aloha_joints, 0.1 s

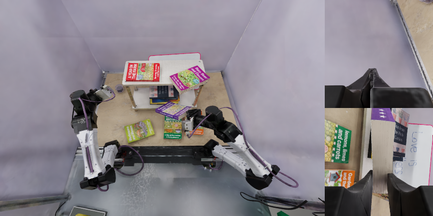R joints 40 33 46 -40 -16 -73, 178 -140 260, 48 75 -45, 58 11 80, 20. L joints 16 44 66 -42 3 65, 246 401 353, 90 22 -37, -23 -50 -84, 0. Camera -176 -3 952, 49 1 -87, 0 -100 -1
[0.286, 0.766, 1.144, -0.738, 0.052, 1.136, 0.00, 0.698, 0.582, 0.802, -0.691, -0.282, -1.270, 0.23]

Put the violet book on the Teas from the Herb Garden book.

[0.286, 0.766, 1.144, -0.738, 0.052, 1.136, 0.00, 0.703, 0.584, 0.802, -0.626, -0.281, -1.264, 0.00]
